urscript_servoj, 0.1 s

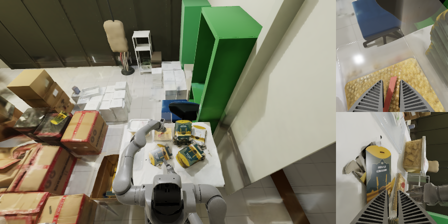R joints -102 -6 -27 -127 -108 -3 13, 341 38 98, 83 36 -43, 39 16 91, 18. L joints -33 4 128 -37 -124 36 5, 705 43 47, 39 -17 -90, -40 -92 0, 32. Camera -113 -15 1388, 63 0 -78, -2 -100 -2
servoj([-1.7841, -0.1033, -0.4792, -2.2183, -1.8826, -0.0493, 0.2184]) # right
rq_move(216) # right
servoj([-0.5782, 0.0737, 2.2371, -0.6372, -2.1565, 0.6366, 0.0806]) # left
rq_move(186) # left

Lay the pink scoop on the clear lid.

servoj([-1.7843, -0.1033, -0.4781, -2.2196, -1.8835, -0.0487, 0.2201]) # right
rq_move(213) # right
servoj([-0.5715, 0.0702, 2.2398, -0.6315, -2.1559, 0.6299, 0.0791]) # left
rq_move(185) # left
